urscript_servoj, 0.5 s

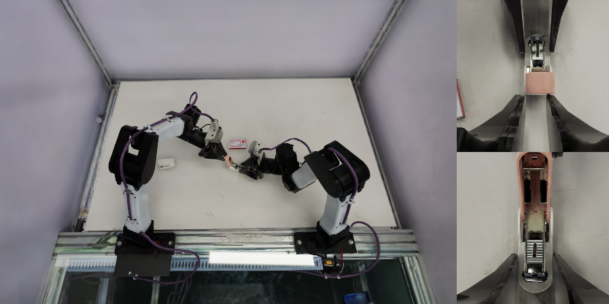R joints 28 108 26 59 -43 -14, 279 -33 25, 28 92 -27, 96 -29 -2, 27. L joints -21 116 76 -43 68 81, 304 39 71, -28 -88 -38, -95 30 0, 15. Camera -161 10 946, 48 1 -88, 0 -100 -1
servoj([0.4963, 1.8813, 0.4616, 1.0283, -0.7530, -0.2441]) # right
rq_move(177) # right
servoj([-0.3632, 2.0265, 1.3286, -0.7431, 1.1837, 1.4170]) # left
rq_move(212) # left

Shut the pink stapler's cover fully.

servoj([0.4963, 1.8823, 0.4616, 1.0296, -0.7554, -0.2441]) # right
rq_move(203) # right
servoj([-0.4794, 1.9962, 1.2289, -0.4018, 1.1512, 1.1112]) # left
rq_move(215) # left
